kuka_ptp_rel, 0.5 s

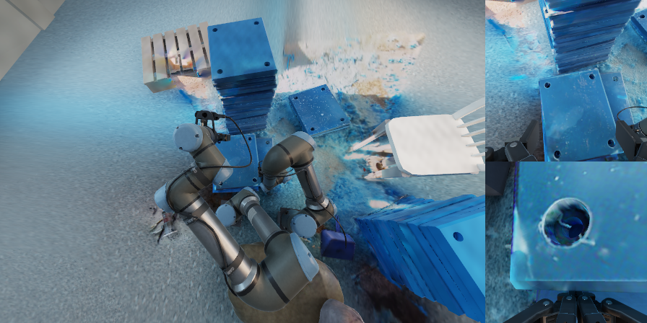R joints -50 -142 -135 0 115 -60, 284 0 83, -35 27 -90, 93 17 -31, 1. L joints -45 -53 -109 -86 72 40, 370 272 727, 49 3 -87, 2 -100 -2, 88. Camera 75 74 1317, 29 9 -95, 12 -99 -6

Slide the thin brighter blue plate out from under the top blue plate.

R: PTP_REL {A1 0.95, A2 -0.04, A3 -0.23, A4 0.49, A5 0.29, A6 2.13}
R: GRIP(0.0)
